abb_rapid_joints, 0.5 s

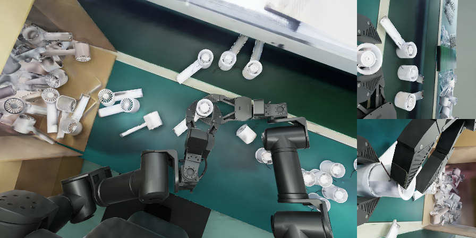R joints -28 -26 39 -61 -19 -19 86, 378 -11 31, -32 88 -34, 94 34 0, 57. L joints 6 9 -49 -128 29 37 74, 382 -12 111, 85 11 -52, 14 -99 1, 56. Camera 266 32 758, 7 4 -100, 36 -93 -1
T_ROB_R: MoveAbsJ [-27.5,-26.0,39.0,-60.9,-18.8,-18.9,85.9], vmax, fine, tool0;
T_ROB_R: g_MoveTo 56.7;
T_ROB_L: MoveAbsJ [5.6,9.0,-49.2,-128.5,29.0,37.5,73.6], vmax, fine, tool0;
T_ROB_L: g_MoveTo 55.6;

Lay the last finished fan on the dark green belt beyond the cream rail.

T_ROB_R: g_MoveTo 16.3;
T_ROB_L: MoveAbsJ [4.9,10.9,-50.6,-125.3,29.7,33.1,73.5], vmax, fine, tool0;
T_ROB_L: g_MoveTo 14.3;
